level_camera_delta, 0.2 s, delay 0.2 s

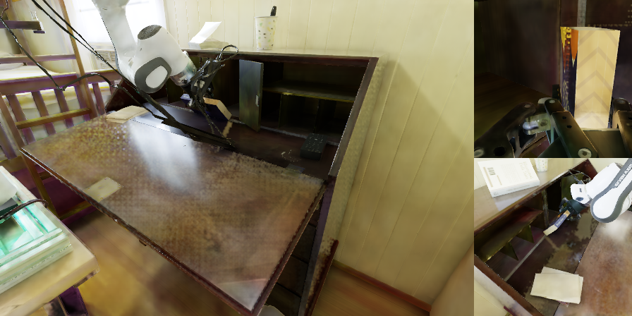R -106 241 902, 38 73 56, -42 68 -60, 40. Camera 294, 0 47 88, 100 0 0

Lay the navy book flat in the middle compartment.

R497490487500500499460
